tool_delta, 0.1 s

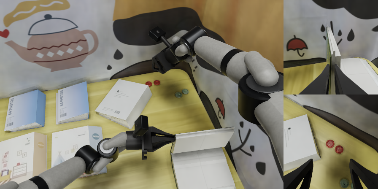R 66 637 650, -40 82 41, 71 0 70, 54. L 88 653 353, 100 0 5, 5 5 -100, 7. Camera 791, 0 78 62, 100 0 0

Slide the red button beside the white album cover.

R488507509498505501499 L498495499500500495495
